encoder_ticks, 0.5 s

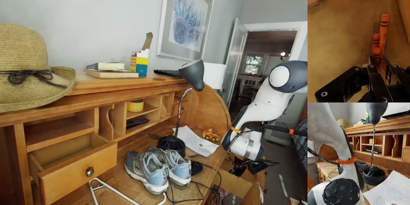R joints -49 56 -3 -114 38 171 -61, 295 -448 37, 6 0 -100, 47 88 2, 15. Camera 354 465 669, 50 -82 -27, -83 -54 11
1491,2689,2015,755,2481,3995,1355,15

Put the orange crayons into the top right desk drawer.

1471,2716,2031,787,2479,4020,1340,0
